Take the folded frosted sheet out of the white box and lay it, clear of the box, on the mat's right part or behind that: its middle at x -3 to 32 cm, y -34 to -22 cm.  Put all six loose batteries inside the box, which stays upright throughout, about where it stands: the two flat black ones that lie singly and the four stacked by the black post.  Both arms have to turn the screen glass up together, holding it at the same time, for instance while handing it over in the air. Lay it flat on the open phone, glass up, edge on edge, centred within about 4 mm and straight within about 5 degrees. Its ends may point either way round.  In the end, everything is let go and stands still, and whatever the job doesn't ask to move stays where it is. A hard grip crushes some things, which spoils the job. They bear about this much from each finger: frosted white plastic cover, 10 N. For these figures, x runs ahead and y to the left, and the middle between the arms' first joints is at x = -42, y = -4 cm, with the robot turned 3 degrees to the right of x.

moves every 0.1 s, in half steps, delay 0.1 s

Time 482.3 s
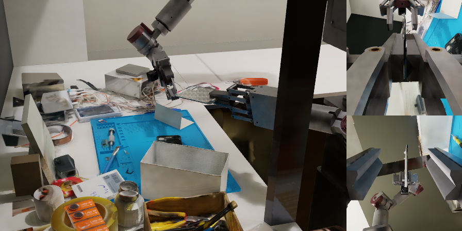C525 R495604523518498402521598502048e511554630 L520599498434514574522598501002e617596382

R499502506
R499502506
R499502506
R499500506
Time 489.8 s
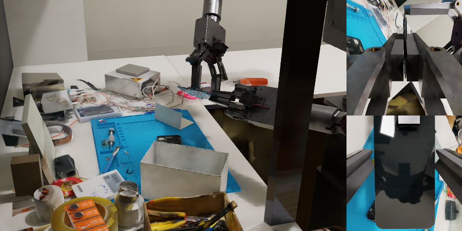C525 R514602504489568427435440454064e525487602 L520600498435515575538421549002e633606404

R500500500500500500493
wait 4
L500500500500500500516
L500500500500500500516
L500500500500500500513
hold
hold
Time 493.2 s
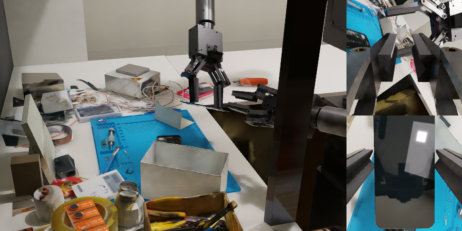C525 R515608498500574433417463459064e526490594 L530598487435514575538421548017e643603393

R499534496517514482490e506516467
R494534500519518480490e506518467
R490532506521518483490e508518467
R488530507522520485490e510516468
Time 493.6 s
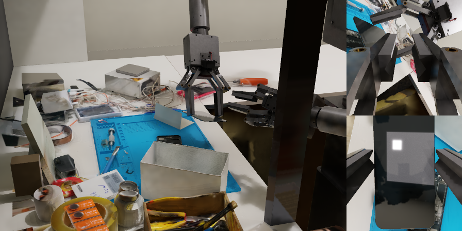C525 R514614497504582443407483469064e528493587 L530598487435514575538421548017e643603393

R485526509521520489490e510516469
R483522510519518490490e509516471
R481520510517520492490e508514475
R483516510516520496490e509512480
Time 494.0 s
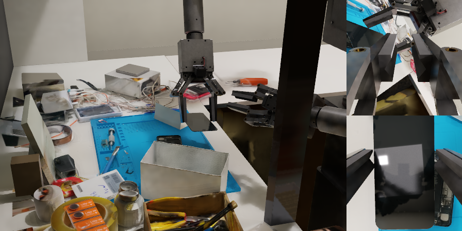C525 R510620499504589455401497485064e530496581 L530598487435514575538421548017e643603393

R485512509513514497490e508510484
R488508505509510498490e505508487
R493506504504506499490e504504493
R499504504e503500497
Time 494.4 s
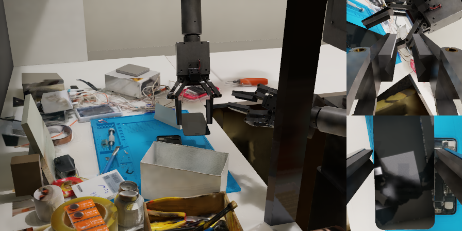C525 R508621501503592461400499492064e531498578 L530598487435514575538421548017e643603393

hold
hold
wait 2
R487516495e485522500
R451552492498498500490e454576509
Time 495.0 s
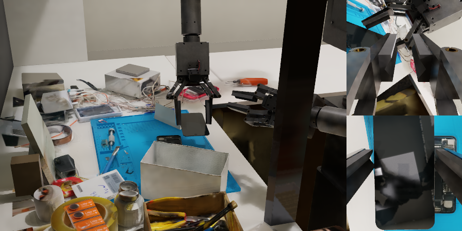C525 R507623500502592461400499492064e529502578 L530598487435514575538421548017e643603393

R416590508500500500490e435618521
R420592530502508499490e447606522
R463552526502506499490e476552513
R494514509
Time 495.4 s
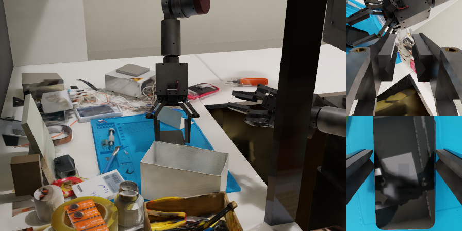C525 R494636502501592461400499494064e521516580 L530598487435514575538421548017e643603393

hold
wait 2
R498502500
R496502499
hold
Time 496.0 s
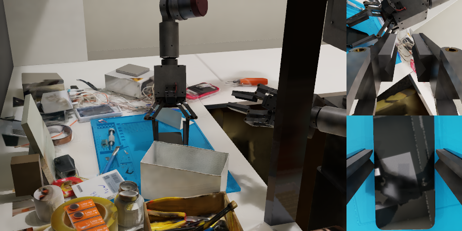C525 R493637503501592461400499494064e520517581 L530598487435514575538421548017e643603393

R496502499
R496504499
R498504500
hold
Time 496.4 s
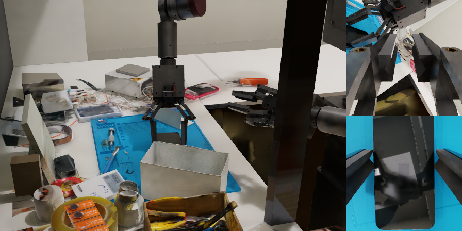C525 R492637502501592461400499495064e520518581 L530598487435514575538421548017e643603393

R500504500
R500506500
R500506500
R500506500
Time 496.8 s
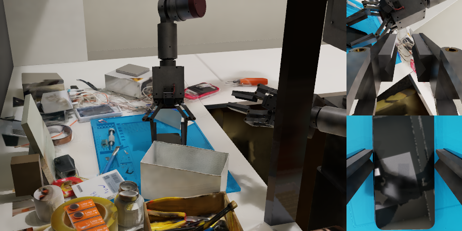C525 R492638502501592461400499495064e520519581 L530598487435514575538421548017e643603393

R500504500
R500504500
R500506500
R500506500
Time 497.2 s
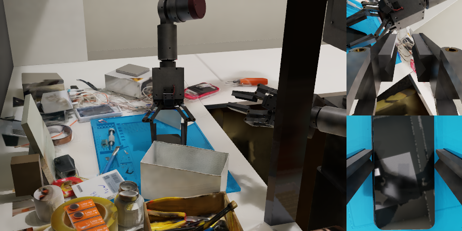C525 R492639503501592461400499495064e520519581 L530598487435514575538421548017e643603393

R502506500
R500500500
R500500500
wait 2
R502500500
R506498501
hold
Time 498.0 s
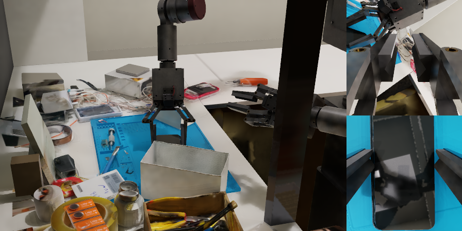C525 R492639502501592461400499494064e520520581 L530598487435514575538421548017e643603393

hold
hold
hold
R500500502
R501500502
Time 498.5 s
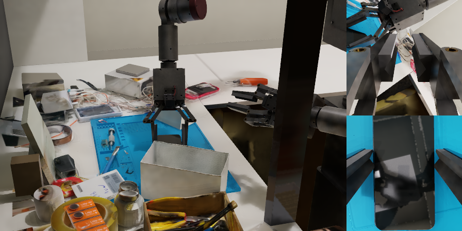C525 R493639502501592461400499494064e520519581 L530598487435514575538421548017e643603393

hold
hold
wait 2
R502500500500500500507
hold
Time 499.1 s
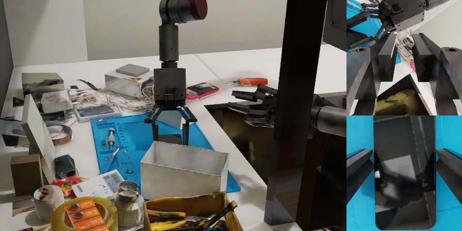C525 R493639503502592462400499494064e520519581 L530598487435514575538421548017e643603393

hold
hold
hold
R500500500500500500514
R500500500500500500508
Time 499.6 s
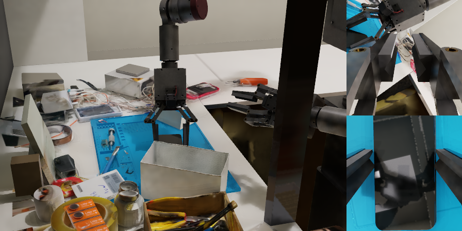C525 R493639503502592462400499494065e520519581 L530598487435514575538421548017e643603393

R500500500500500500505
hold
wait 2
R500470500
R500440500
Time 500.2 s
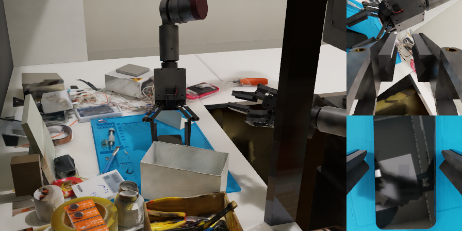C525 R494638503502592462400499493073e521517581 L530598487435514575538421548017e643603393

R496410499
R496394499
R494432499
R497476497
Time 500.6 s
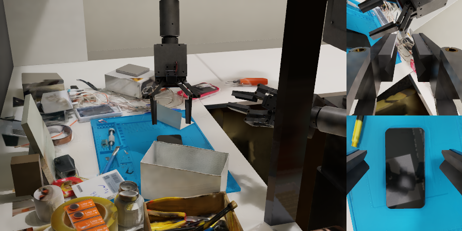C525 R493621502501592462400498493073e522507583 L530598487435514575538421548017e643603393

hold
hold
hold
hold
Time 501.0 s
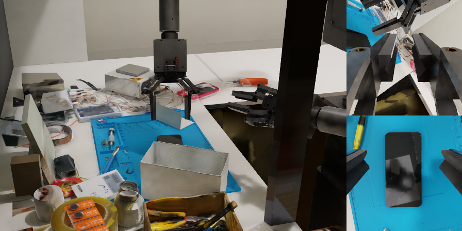C525 R493620502501592461400498493073e523506584 L530598487435514575538421548017e643603393

hold
hold
hold
hold
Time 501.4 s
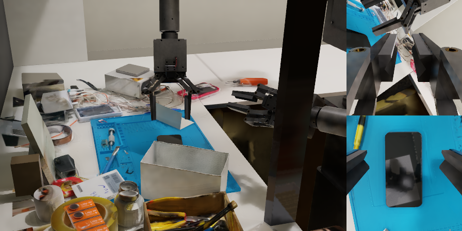C525 R493620502501592461400498493073e523506584 L530598487435514575538421548017e643603393

hold
hold
hold
hold
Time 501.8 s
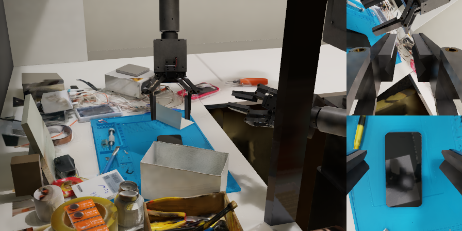C525 R493620502501592461400498493073e523506584 L530598487435514575538421548017e643603393

hold
hold
hold
hold
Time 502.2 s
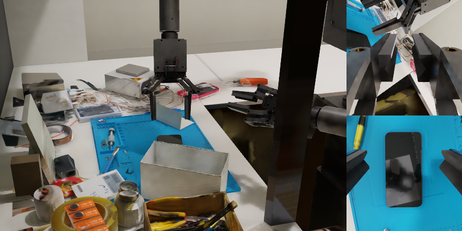C525 R493620502501592461400498493073e523506584 L530598487435514575538421548017e643603393

done
